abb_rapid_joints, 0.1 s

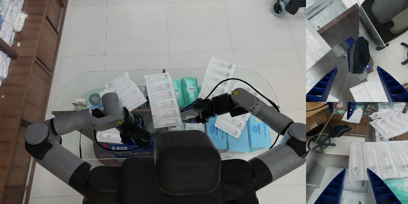R joints -46 -78 58 -101 41 -53 -3, 310 -119 70, -9 82 -57, 99 11 0, 43. L joints -62 72 -54 -132 -84 -77 -41, 227 114 80, -17 -28 -95, -85 52 -1, 84. Camera 21 58 1134, 33 -2 -94, -4 -100 1
T_ROB_R: MoveAbsJ [-46.2,-77.7,58.1,-100.7,41.2,-53.4,-3.4], vmax, fine, tool0;
T_ROB_R: g_MoveTo 43.4;
T_ROB_L: MoveAbsJ [-62.1,71.6,-53.9,-132.2,-84.4,-77.1,-40.8], vmax, fine, tool0;
T_ROB_L: g_MoveTo 83.7;

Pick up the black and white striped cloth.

T_ROB_R: g_MoveTo 44.2;
T_ROB_L: MoveAbsJ [-65.7,71.3,-57.7,-132.2,-84.3,-76.2,-41.5], vmax, fine, tool0;
T_ROB_L: g_MoveTo 82.9;
